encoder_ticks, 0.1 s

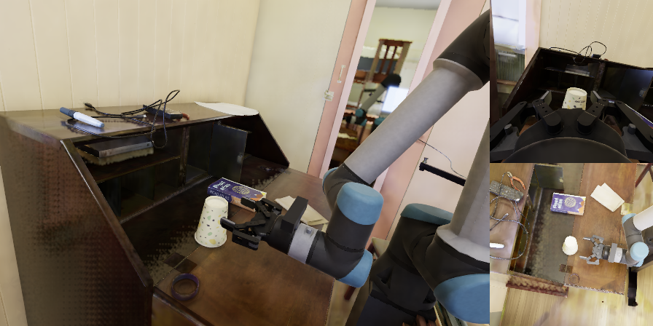R joints -162 -84 147 -65 109 169, 416 194 122, 100 -1 3, -2 -98 19, 85. Camera 192 670 433, 39 -86 -33, -87 -46 16
208,1090,3724,1310,3288,3966,85

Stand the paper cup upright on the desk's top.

293,1157,3722,1293,3439,4088,85
